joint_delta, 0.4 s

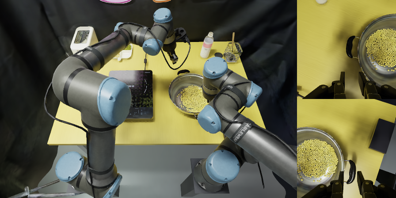R joints -47 -51 -132 -91 76 113, 286 -310 207, 11 -26 -96, -93 -36 -2, 28. L joints -114 -115 -81 -63 81 44, 574 -148 207, 11 -26 -96, -93 -35 -1, 29. Camera -159 -32 959, 53 2 -85, 1 -100 -3

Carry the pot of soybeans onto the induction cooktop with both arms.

R510470412597524585501 L461368605505496536501
